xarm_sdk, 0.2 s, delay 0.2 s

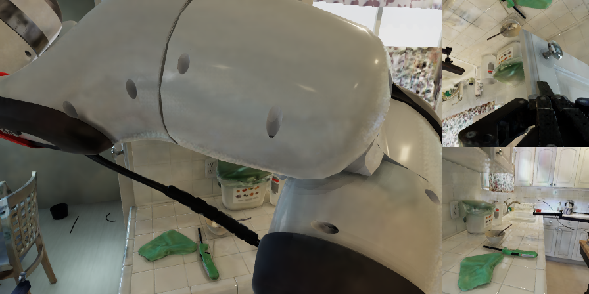R 301 364 602, 59 -41 -70, 64 77 8, 1. Camera -268 257 730, 92 -22 -31, -24 -97 0
arm.set_servo_cartesian([301.0, 363.9, 602.2, 173.2, 45.3, 135.5])
arm.set_gripper_position(6)

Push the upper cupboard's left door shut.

arm.set_servo_cartesian([328.5, 398.2, 579.9, 178.3, 44.9, 135.3])
arm.set_gripper_position(2)
